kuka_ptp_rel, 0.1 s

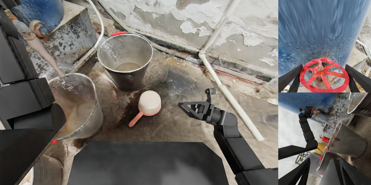R joints 6 19 7 -79 -109 42 68, 424 -142 369, 30 94 15, 39 2 -92, 56. L joints 36 -18 15 96 -6 11 -59, 661 482 654, 80 55 -22, 56 -83 -1, 78. Torso joints 300. Base. Camera 220 24 823, 50 2 -87, 1 -100 -1

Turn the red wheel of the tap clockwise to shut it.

R: GRIP(56.2)
L: PTP_REL {A1 -0.79, A2 -1.49, A3 1.00, A4 0.28, A5 4.27, A6 -3.10, A7 0.27}
L: GRIP(62.1)
